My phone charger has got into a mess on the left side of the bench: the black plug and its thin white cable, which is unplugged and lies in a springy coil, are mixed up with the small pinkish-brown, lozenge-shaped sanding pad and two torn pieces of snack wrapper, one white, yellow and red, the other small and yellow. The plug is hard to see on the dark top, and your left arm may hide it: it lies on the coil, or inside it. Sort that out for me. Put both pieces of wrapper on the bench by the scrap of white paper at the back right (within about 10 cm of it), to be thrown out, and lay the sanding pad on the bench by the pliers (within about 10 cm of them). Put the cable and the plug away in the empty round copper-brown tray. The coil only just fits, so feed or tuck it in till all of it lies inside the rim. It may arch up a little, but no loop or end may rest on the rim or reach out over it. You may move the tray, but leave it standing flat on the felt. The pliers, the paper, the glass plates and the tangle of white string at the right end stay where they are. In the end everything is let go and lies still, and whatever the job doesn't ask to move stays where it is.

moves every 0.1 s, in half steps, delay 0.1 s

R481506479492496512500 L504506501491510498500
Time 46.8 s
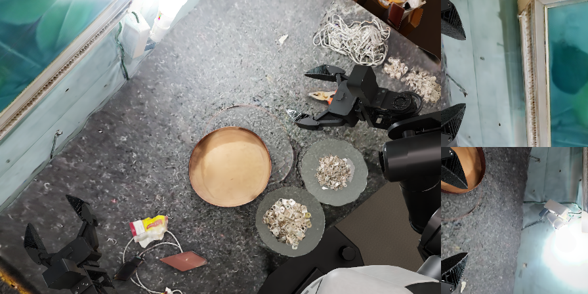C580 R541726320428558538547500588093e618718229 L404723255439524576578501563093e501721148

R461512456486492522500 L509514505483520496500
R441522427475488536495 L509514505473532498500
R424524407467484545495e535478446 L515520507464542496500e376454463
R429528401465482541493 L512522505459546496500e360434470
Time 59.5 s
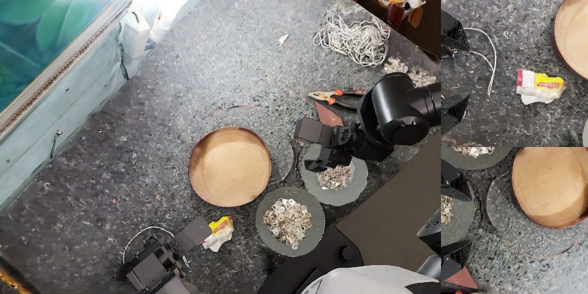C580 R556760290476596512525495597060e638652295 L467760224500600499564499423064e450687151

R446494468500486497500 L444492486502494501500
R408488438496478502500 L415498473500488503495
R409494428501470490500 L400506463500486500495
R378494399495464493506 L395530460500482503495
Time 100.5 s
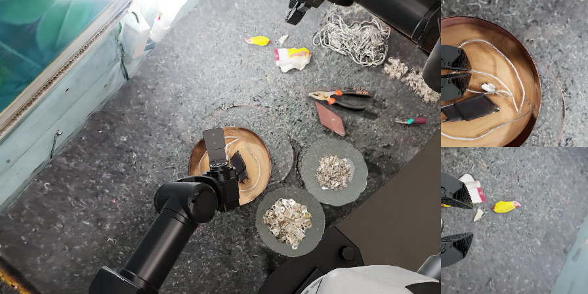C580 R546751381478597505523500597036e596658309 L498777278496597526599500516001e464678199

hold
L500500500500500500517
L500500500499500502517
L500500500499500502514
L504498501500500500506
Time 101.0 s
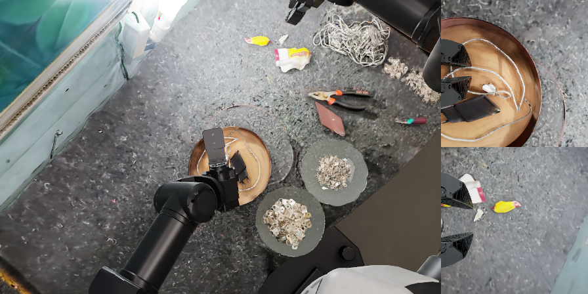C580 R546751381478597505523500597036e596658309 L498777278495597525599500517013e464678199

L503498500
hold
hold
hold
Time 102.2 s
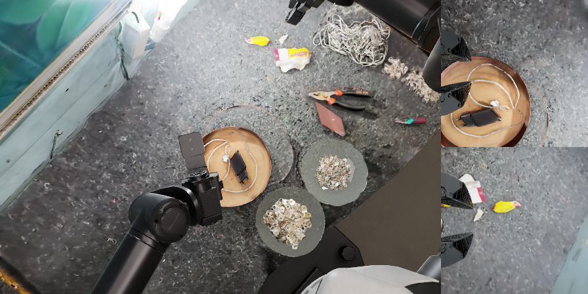C580 R546751381478597505523500597036e596658309 L486756271493596527597501523033e452671187

L432470469504492501514
L450476479503494503508
L478484492502498501505
L490492499
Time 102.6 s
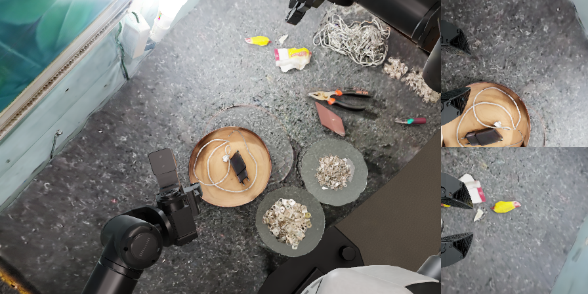C580 R546751381478597505523500597036e596658309 L474752265491595529596500528049e446668176

L495494503
L496494502
L497494503
L496496505
L496498502
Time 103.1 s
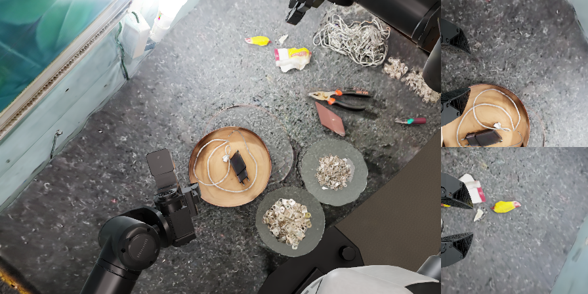C580 R546751381478597505523500597036e596658309 L474751265491595529596500528050e446668176

hold
hold
hold
hold
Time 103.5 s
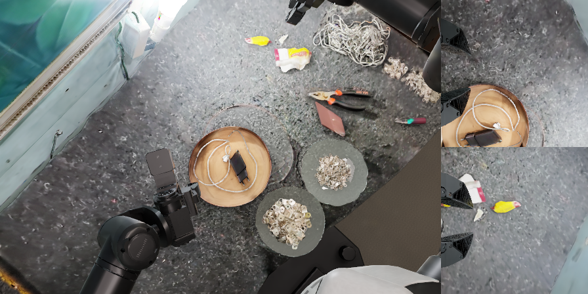C580 R546751381478597505523500597036e596658309 L473751265491595529596500528050e446667176

hold
hold
hold
hold
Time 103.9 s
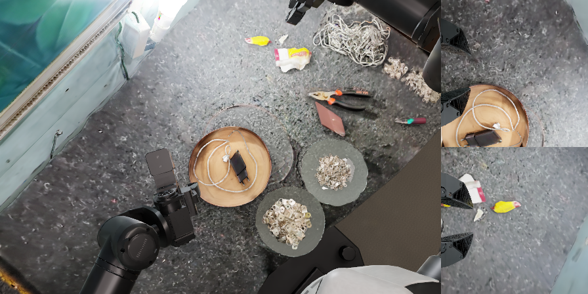C580 R546751381478597505523500597036e596658309 L473751265491595529596500528050e446667176

hold
hold
hold
hold
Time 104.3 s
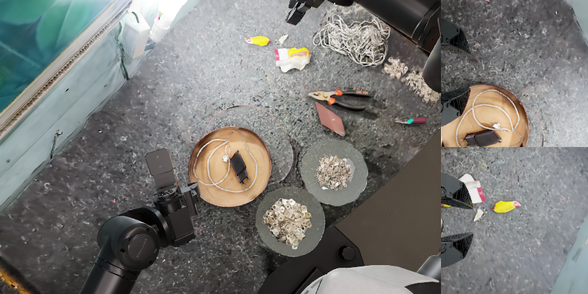C580 R546751381478597505523500597036e596658309 L473751265491595529596500528050e446667176

done
